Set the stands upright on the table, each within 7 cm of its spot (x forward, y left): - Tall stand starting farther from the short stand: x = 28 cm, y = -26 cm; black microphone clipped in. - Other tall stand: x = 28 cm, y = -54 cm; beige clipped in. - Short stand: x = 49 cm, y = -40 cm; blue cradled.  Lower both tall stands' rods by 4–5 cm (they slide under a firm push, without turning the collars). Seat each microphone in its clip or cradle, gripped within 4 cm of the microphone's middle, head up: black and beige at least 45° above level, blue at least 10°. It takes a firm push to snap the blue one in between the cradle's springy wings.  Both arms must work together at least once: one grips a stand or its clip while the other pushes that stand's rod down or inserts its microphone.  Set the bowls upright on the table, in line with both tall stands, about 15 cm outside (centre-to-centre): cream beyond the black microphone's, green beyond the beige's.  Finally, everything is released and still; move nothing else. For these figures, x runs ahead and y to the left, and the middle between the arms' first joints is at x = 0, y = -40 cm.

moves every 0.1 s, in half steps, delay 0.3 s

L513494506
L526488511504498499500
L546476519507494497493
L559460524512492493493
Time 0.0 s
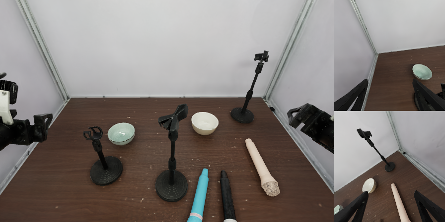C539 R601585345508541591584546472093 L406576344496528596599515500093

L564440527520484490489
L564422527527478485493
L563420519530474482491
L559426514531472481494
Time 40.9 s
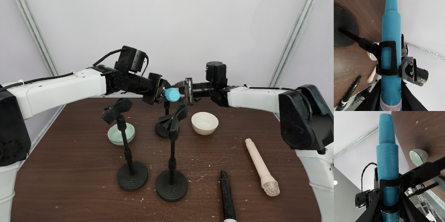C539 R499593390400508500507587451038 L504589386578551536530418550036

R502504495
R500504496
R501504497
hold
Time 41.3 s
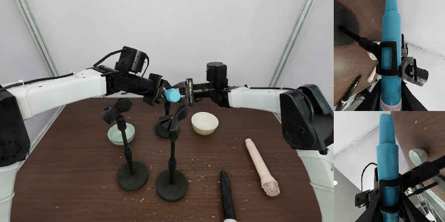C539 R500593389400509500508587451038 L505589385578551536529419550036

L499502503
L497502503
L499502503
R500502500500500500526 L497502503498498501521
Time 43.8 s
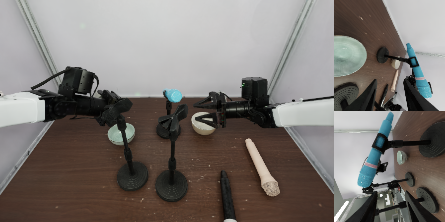C539 R525596366403518515518598497056 L461599373558557558550419531055

R501490442590516482494 L456508436560484545496
R501488442590518482494 L458504437559480546500
R502486445590518482495 L464500441555478543500
R503484447590520482500 L469496443553478542500
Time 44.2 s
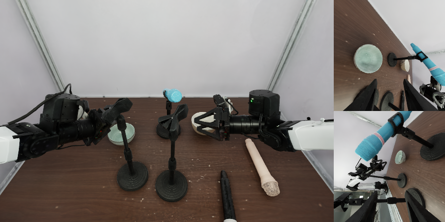C539 R524597351405520524527591532055 L452604361543551574565425513055

R500484451590520482500 L473492448549476539500
R496482452590520482500 L472492451547476538500
R490480459588522483500 L478488453542476535500
R486476465588524483500 L480486454539478534500
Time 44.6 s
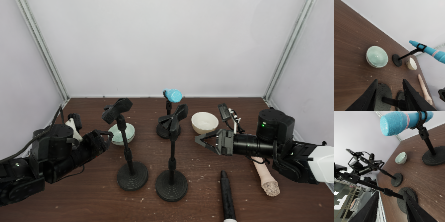C539 R523597337407517532534571562050 L449605347532538587578438499052

R477470474584524485500 L486478454536478533500
R474464482582526483500 L491476454535480534500
R475462497570526488500 L503470452532480537500
R478470504560526488500 L515470451532480543500
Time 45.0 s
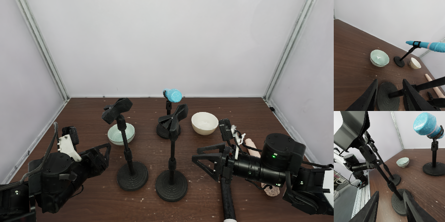C539 R520597324408512538540539583050 L449604338523525594587452491052

R488482518540524493500 L534464455528480549500
R496484523526520496500 L549452460527480552500
R500480528516516502500 L562438478525478548500
R500480523510512505500 L569436490522478545500
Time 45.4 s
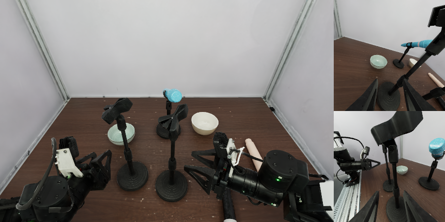C539 R515593318411505544545509589050 L453600329518512597594467486052

R498484518508508503500 L559454503514480542500
R498486516506508504500 L552464508510484537500
R497488514503506503500 L533476507506490526500
R496486512503504503500 L520494503503494520500
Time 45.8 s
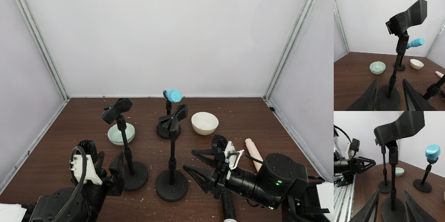C539 R515593319413503549549502587050 L464592324510504599599489490052

R497486508 L511506502500498517500
R498488505 L511508500501498513500
R499496503 L511510502499500513500
L513510501500500511500
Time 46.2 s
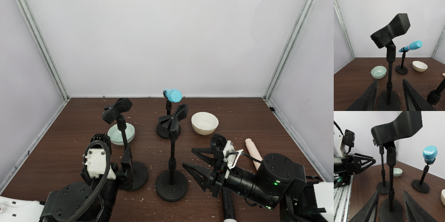C539 R515592320414502551551501586050 L468587325505501600600497495052

L513508501499500509500
L509508501499500509500
L504504500
hold
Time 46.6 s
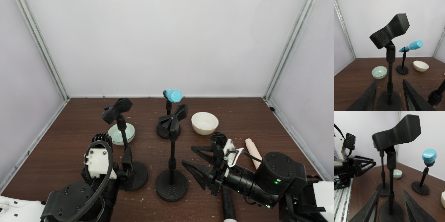C539 R514591321414501551551501586050 L468587325504501600600500496052

hold
hold
hold
hold
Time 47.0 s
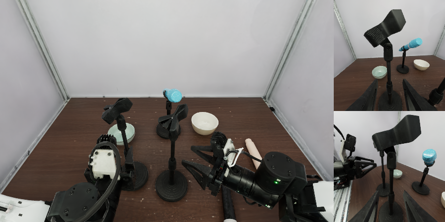C539 R514591321414500551551501586050 L469588325504501600600503496052

hold
hold
R490502506
R478500515
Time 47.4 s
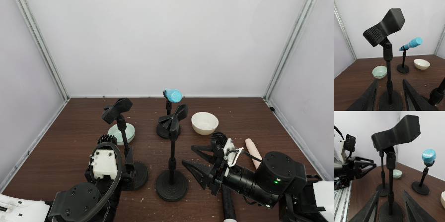C539 R514591321414500551551501586050 L469588325504501600600504496052

R463500527
R454498531
R455498528
R459494522
R471490513502496506500
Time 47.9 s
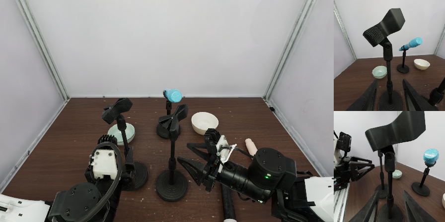C539 R511591324415502552552501585050 L469588325504501600600504496052

R479486508502496506500
R490486502502498506495
R495486498502498506495
R497488497502498506491
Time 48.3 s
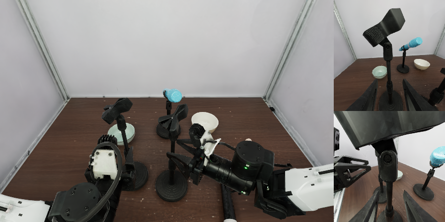C539 R505593328415504552552500585050 L469588325504501600600504496052

R497490497502498506494
R497490497502498506491
R499488496502498506494
R499488496501498504491
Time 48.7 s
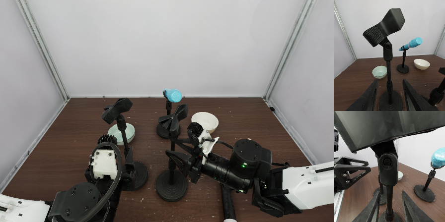C539 R504592329414503552552500586042 L469588325504501600600504496052

R499490498501498504494
R499494498501500502492
R499494498501500502495
R500498500500500500491
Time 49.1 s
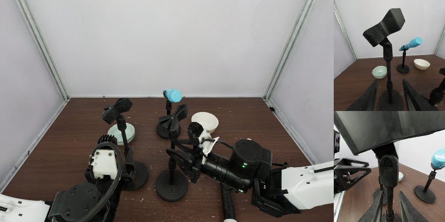C539 R504591329414502551551501586032 L469588325504501600600504496052

R500498500500500500494
R500498500500500500475
R500500500500500500478
R500500500500500500489
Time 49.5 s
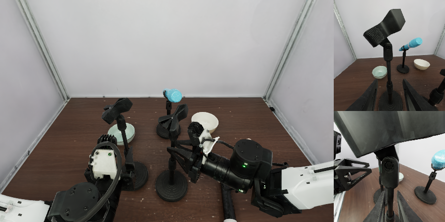C539 R503591328414501551551501586023 L469588325504501600600504496052

R501500502500500500490
R501500502500502500490
R501500502500502500490
R501488502
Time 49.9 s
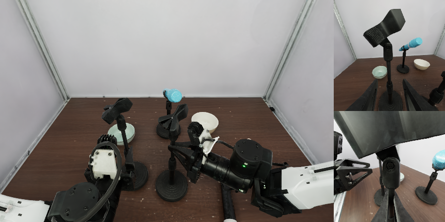C539 R503591328414501550550501586010 L469588325504501600600504496052

R501474502
R501462502
R501448502
R504438500
R504426500504500505490
R504428500505500509490
R504430499507500512490
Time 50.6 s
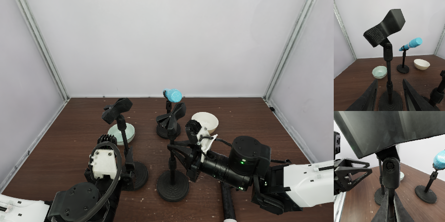C539 R503590328414505550550501586010 L469588325504501600600504496052

R502430499509500518490
R502430499510500520490
R502430499510500520490
R502430499510500520490
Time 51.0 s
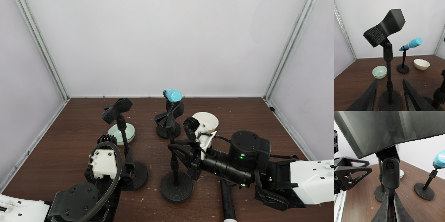C539 R503590328414511550550501586010 L469588325504501600600504496052

R500430500510500520490
R500434500510500520490
R498444501508500516490
R500462500507500512490
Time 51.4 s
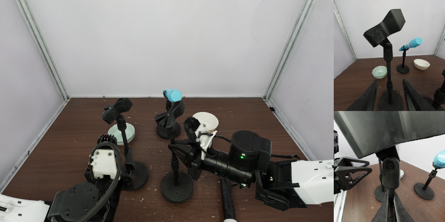C539 R503589328414511550550501586010 L469588325504501600600504496052

R500478500505500509490
R500492500
hold
hold
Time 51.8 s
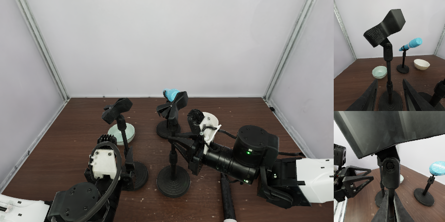C539 R503582328414504550550501586010 L469588325504501600600504496052

R500508500
R500510500
R501512502
R500512500
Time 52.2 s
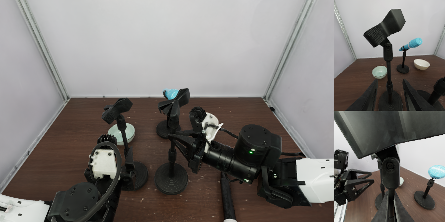C539 R503580328414500550550501586010 L469588325504501600600504496052

R500512500
R500512500
R500512500
R504506505497494497490
R510502509497490497490
R518496514497480497490
R524492512497470497490
R530490506497460497490
R531488497497454497490
R530490488497448497490
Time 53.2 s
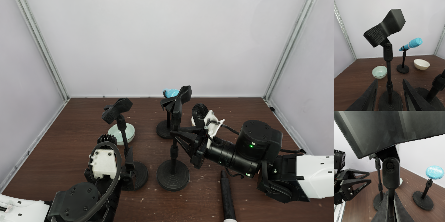C539 R505580332412500548548501588010 L469588325504501600600504496052

R530494482497444497490
R531496480497442497490
R533496481497440499490
R534502483497440499490
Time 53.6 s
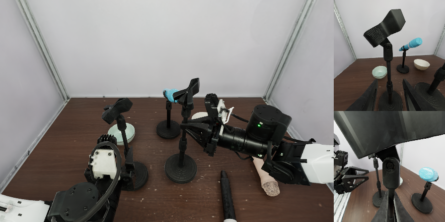C539 R512579337406501535535502594010 L469588325504501600600504496052

R533512485497440497490
R528532485494446496490
R527546481494450496490
R517558478494462496490
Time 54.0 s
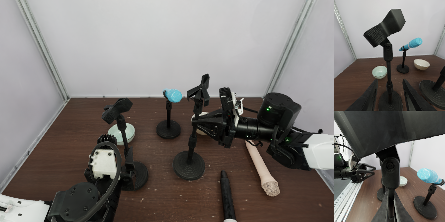C539 R519578339401500515515501599010 L469588325504501600600504496052

R510564481492472497490
R504564481492482497490
R502566484490488495490
R504570488484492493490
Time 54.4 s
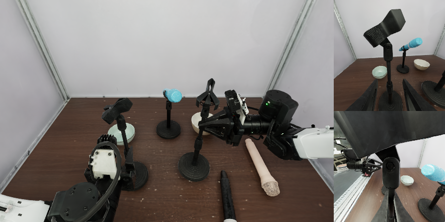C539 R523582339400499496496500600010 L469588325504501600600504496052

R503570492482496492490
R504564494481498490490
R505560496481500490490
R505552496479500491490
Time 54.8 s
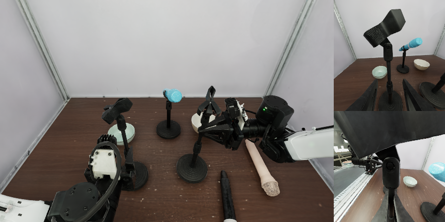C539 R523586337401497489489495599010 L469588325504501600600504496052

R505548496479500491490
R503548497479500489490
R503546497476500488490
R503546497476500488490
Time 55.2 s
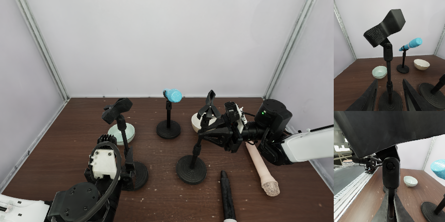C539 R523588337401497489489493599010 L469588325504501600600504496052

R503546497476500488490
R503546497476500488490
R502540499479500489490
R502532499482500492490
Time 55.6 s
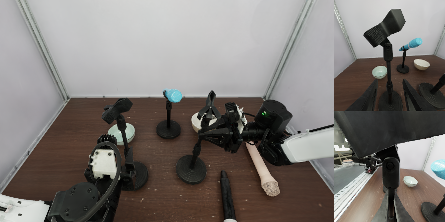C539 R523589337401497488489493599010 L469588325504501600600503496052

R502532499482500492490
R502532499482500492490
R502532499484500491490
R502530499484500491490
R501530497484500493490
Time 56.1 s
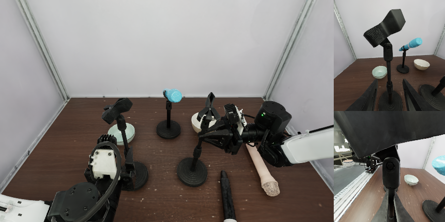C539 R523590337401498489489496599010 L469588325504501600600503496052

R501526497486500492490
R501526497486498492490
R500526496489498494490
R500526496489498494490
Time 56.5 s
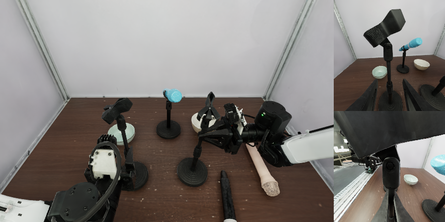C539 R523590337401498490490497599010 L469588325504501600600503496052

R500526496489498494490
R500526496489498494490
R500526496489498494490
R500526496489498494490
R500526496489498494490
R500526496489498494490
R500532496489498494490
R500538496489498494490
R500548496489498494490
R500560494489498494490
R500570494489498494490
R502578493489498494490
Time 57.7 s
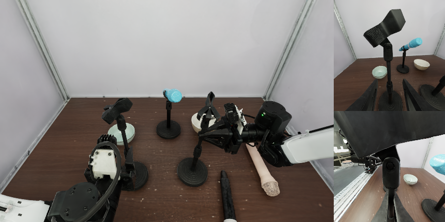C539 R523590338401497490490497599010 L469588325504501600600503496052

R502578493490498491490
R501578491490498491490
R501574491490498491490
R503578490490498491490
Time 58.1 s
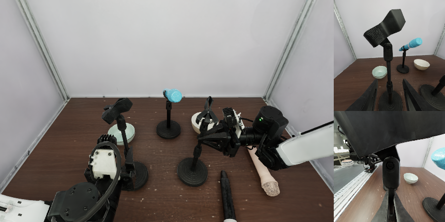C539 R523595338401497490490497599010 L469588325504501600600503496052

R503574490490498491490
R502568489490498491490
R502558489490498491490
R502556489490498491490
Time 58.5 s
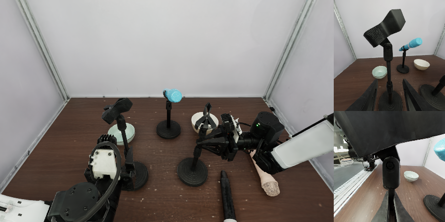C539 R523600338401497490490497600010 L469588325504501600600503496052

R502558489489498489490
R502558489489498489490
R503544490489498489490
R501530491489496489490
